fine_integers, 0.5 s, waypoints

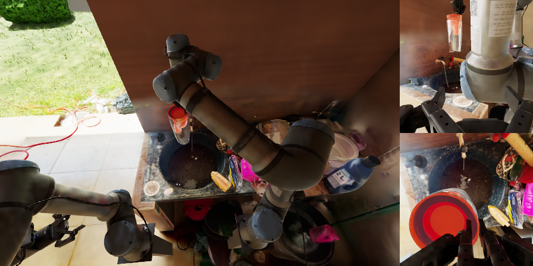R 462 0 452, 1 -2 -100, -13 -99 2, 12. L 100 492 208, 50 -87 0, -87 -50 1, 87. Camera -88 -27 972, 62 -3 -78, -7 -100 -2
46225,-24,45217,31124,-2088,222,1250,9971,49241,20846,15866,-9097,15784,8735

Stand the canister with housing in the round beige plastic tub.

51660,-28299,50118,30465,-7084,-17,0,9974,49241,20860,15874,-9094,15784,8760
